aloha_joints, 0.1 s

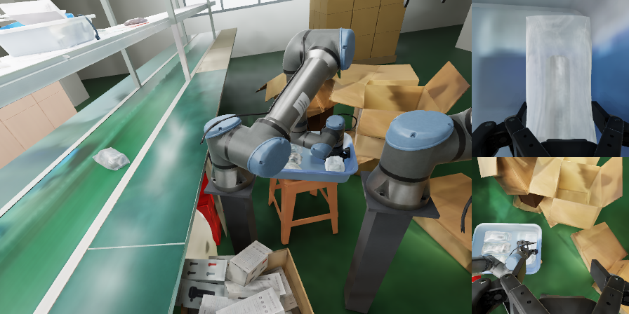R joints -72 -53 -112 -76 82 15, 371 -306 435, 50 2 -87, 1 -100 -1, 87. L joints -118 -156 -110 15 95 -30, 478 -134 -255, 34 -9 -94, 1 -99 10, 82. Camera -568 -6 543, 75 30 -58, 27 -95 -14
[-2.059, -2.715, -1.915, 0.269, 1.657, -0.525, 0.94, -1.251, -0.924, -1.952, -1.333, 1.434, 0.256, 1.00]

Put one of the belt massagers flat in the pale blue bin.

[-2.059, -2.721, -1.911, 0.271, 1.657, -0.525, 1.00, -1.251, -0.924, -1.952, -1.333, 1.434, 0.256, 1.00]
